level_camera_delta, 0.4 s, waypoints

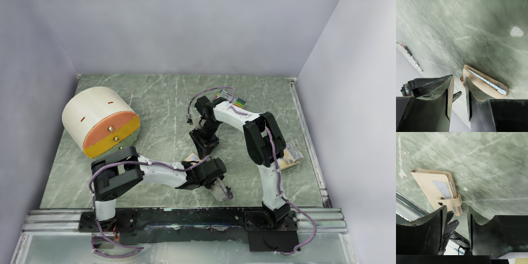R 59 914 446, -32 91 -26, 74 41 54, 34. L 79 915 390, 43 78 45, -56 62 -55, 19. Camera 948, 3 85 52, 100 -4 0

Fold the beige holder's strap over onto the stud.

R490503488496499505501 L494510495497501503501
